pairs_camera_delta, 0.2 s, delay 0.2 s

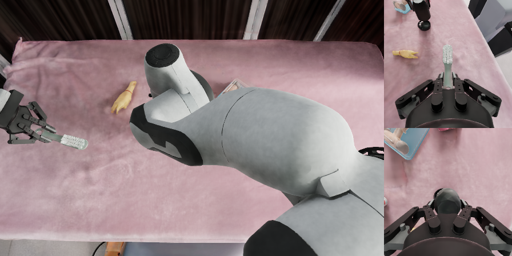R -51 -13 841, 2 40 91, -5 91 -40, 68. L -425 18 801, 51 45 73, -24 89 -38, 22. Camera 862, -2 -39 -92

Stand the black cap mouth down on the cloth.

R: position x=+53 y=+58 z=-31 rotation rx=+0.6 ry=-0.1 rz=+0.0 grip=-40 | L: rotation rx=-0.1 ry=+0.0 rz=+0.0 grip=-22
